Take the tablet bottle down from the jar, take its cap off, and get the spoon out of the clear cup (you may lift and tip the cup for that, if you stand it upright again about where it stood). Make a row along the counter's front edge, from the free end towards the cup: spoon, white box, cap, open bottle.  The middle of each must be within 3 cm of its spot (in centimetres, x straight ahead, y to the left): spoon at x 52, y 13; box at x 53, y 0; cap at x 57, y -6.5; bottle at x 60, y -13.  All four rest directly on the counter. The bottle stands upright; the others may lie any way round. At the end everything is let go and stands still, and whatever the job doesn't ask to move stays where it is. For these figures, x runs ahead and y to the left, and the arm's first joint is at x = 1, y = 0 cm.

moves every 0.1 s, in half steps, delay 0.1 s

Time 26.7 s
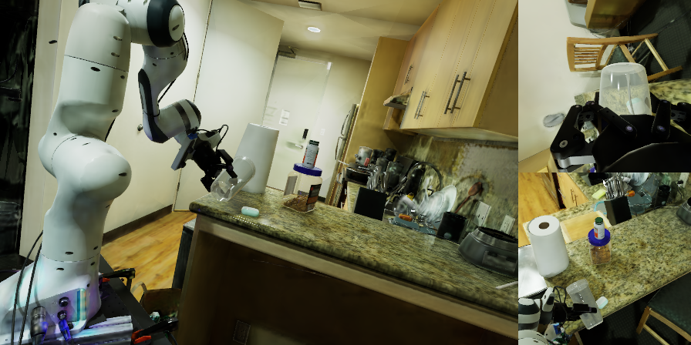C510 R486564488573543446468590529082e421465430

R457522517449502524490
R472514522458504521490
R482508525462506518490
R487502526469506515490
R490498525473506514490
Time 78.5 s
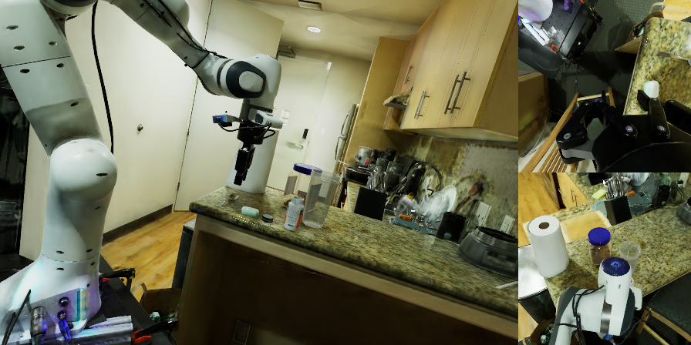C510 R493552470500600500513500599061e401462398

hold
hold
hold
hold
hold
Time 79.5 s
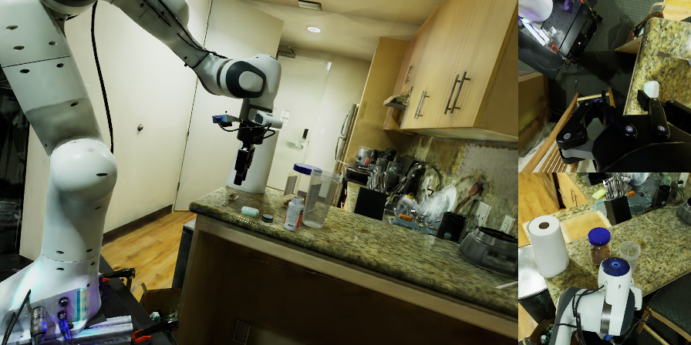C510 R493552470500600500513500599061e401462398

done
